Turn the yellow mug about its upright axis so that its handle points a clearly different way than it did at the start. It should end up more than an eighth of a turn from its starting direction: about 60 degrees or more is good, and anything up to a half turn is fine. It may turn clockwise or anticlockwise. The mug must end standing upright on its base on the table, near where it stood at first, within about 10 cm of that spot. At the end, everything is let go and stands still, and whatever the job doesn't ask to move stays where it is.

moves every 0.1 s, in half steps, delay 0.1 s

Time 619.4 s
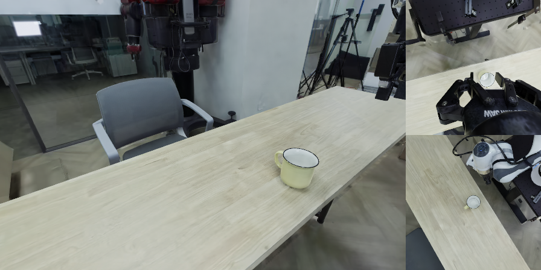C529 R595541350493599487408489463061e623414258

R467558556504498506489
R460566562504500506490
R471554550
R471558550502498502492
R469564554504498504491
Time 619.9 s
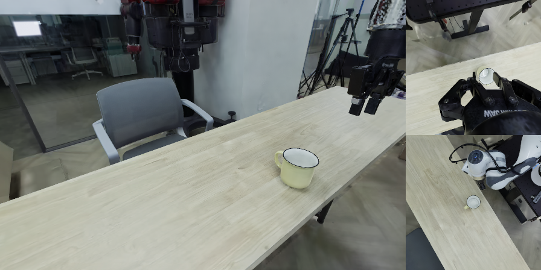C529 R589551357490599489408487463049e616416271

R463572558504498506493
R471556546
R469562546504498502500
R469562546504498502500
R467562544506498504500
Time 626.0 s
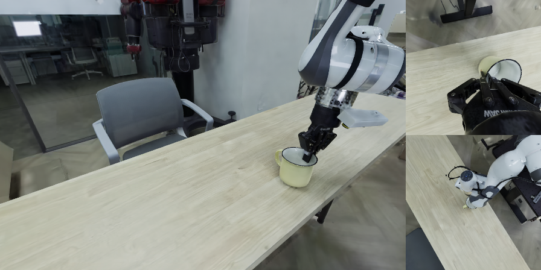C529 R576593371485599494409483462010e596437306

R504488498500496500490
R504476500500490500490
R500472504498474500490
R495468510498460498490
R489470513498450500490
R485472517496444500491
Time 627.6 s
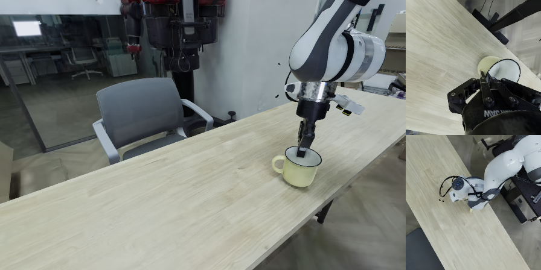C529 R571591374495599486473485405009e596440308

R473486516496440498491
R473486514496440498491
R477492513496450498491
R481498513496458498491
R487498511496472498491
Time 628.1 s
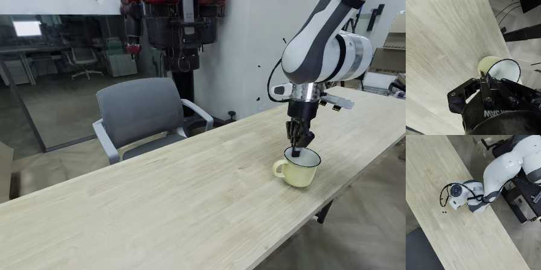C529 R567591375500599485503485401009e595441309

R491500512496482498491
R495502514498490498491
R497504514498494498491
R497508514
R497508514
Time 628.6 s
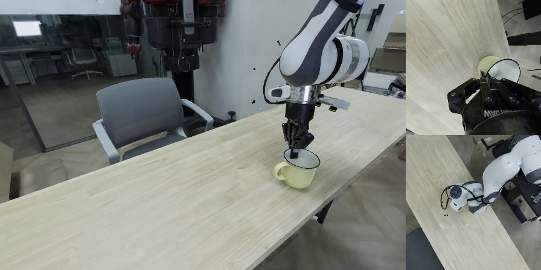C529 R567593375500599484512484402009e595442310

R497508514
R497508514
R497508514
R497508512
R499506512
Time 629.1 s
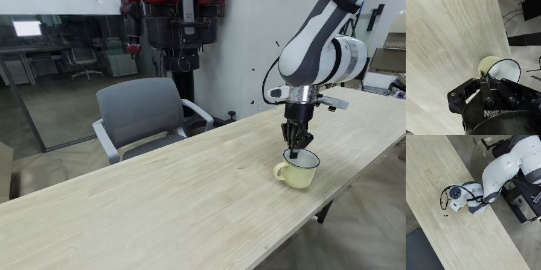C529 R566593375501599483513483402009e594443310

R499504510
R500504508
R500504508
R500502508500500498521
R500502508500500498521
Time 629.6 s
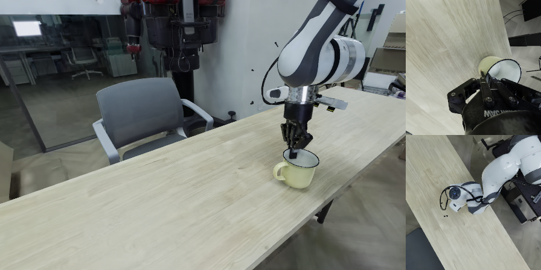C529 R566593375501599483513483402009e594443311

R500502508500500498520
R500500506500500498512
R498496502
R498494498
R498492496
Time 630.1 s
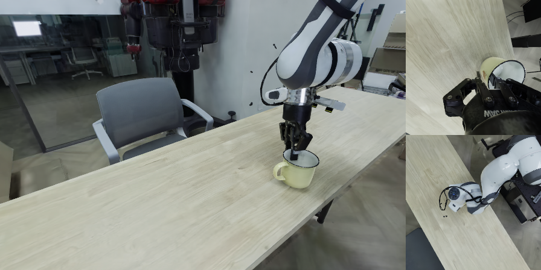C529 R566595377502599484514484402030e594444311

R498492494
R500494494
R498494494
R498494494
R498494496
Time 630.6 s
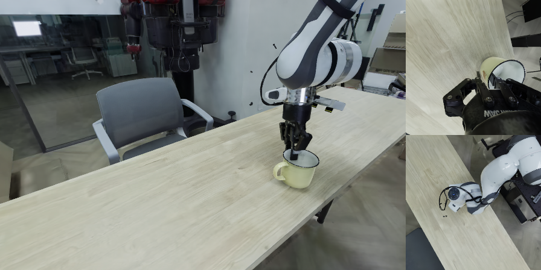C529 R566594377502599484513483402030e594444311

R500472500500500500519
R500452504500500500519
R501416512500500500536
R501390516500500500527
R503368520500500500539
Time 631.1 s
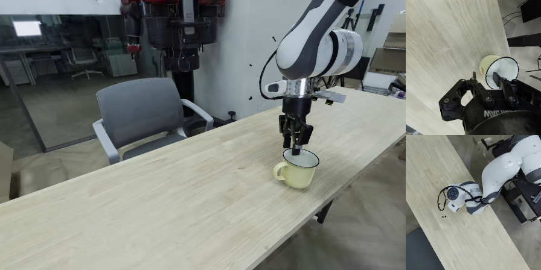C529 R565585378502599483513483402058e596440308

R505360522502500500530
R507376520502502500521
R509396517502502500513
R509440511500500500505
R510476507
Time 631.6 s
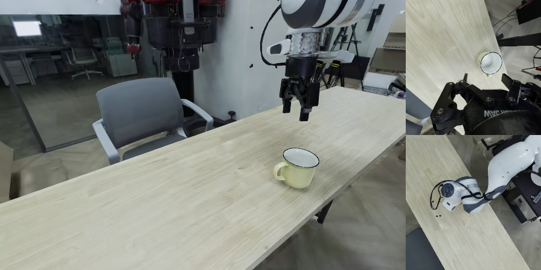C529 R564561381502599484513484402088e599431300

R510500505
R508510504
R508510504
R506510504
R504510504
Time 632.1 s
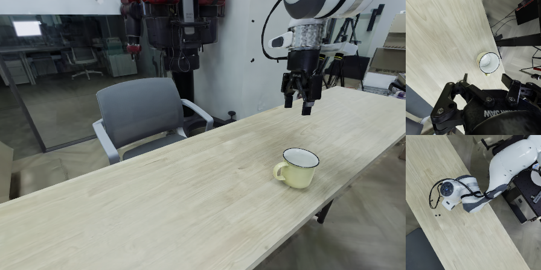C529 R565561381502599483513483402088e600430298

R502506506
R500504506
R498500506
R498500506
R498500506
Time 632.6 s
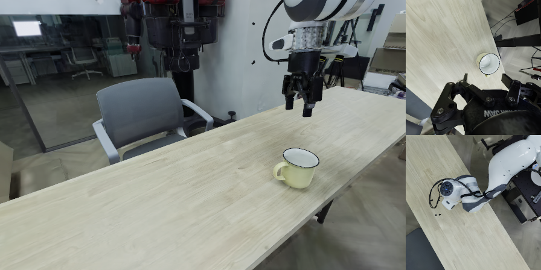C529 R566562381502598483513483402088e600431299

R498500504
hold
hold
hold
hold
hold
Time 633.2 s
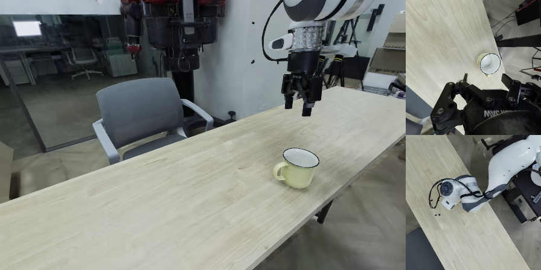C529 R566562382502599483514483402088e600431299

hold
hold
hold
hold
hold
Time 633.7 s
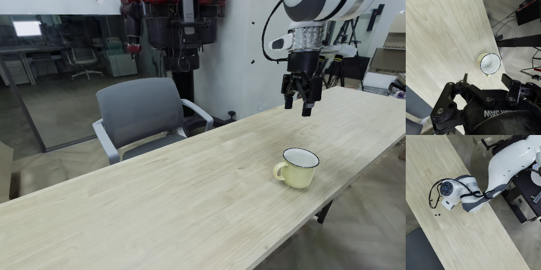C529 R566562382502599484514483402088e600431299

hold
hold
hold
hold
hold
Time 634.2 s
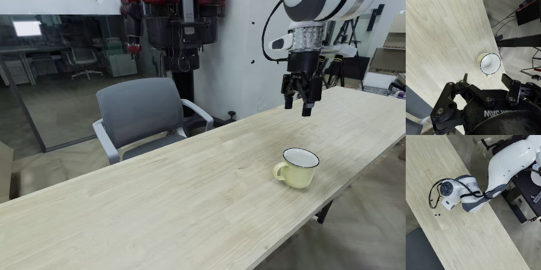C529 R566562382502599484514483402088e600431299

done
